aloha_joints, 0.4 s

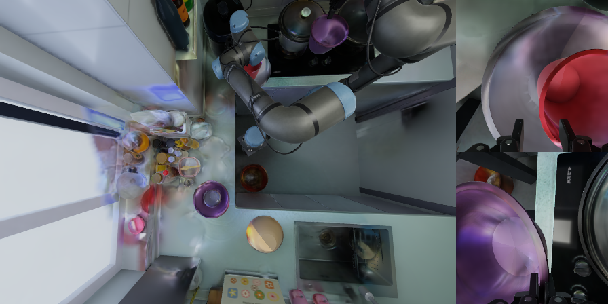R joints -108 -88 -88 -119 98 -80, 307 -413 332, -34 28 -90, 78 -45 -43, 8. L joints -91 -80 -118 -70 82 -23, 404 32 200, 6 -14 -99, 37 -92 15, 39. Camera -84 366 1000, 11 4 -99, -52 -85 -9
[-1.587, -1.390, -2.066, -1.224, 1.435, -0.405, 0.44, -1.891, -1.539, -1.539, -2.079, 1.707, -1.395, 0.09]

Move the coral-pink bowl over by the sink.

[-1.602, -1.458, -2.115, -1.105, 1.436, -0.420, 0.44, -1.891, -1.540, -1.539, -2.080, 1.708, -1.394, 0.00]
